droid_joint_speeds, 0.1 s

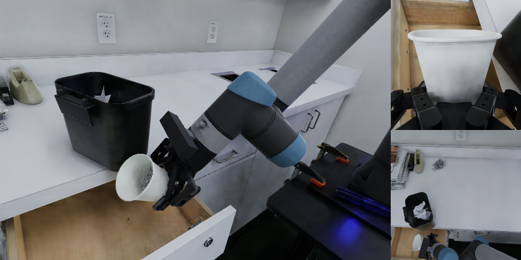R joints -135 -61 121 -186 -82 -33, 320 564 -18, 30 52 -80, 95 -23 21, 66. Camera 30 754 329, 62 -61 -49, -66 -75 11

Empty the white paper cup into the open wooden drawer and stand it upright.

[0.00, -0.02, -0.02, 0.06, 0.00, 0.01, 0.22]
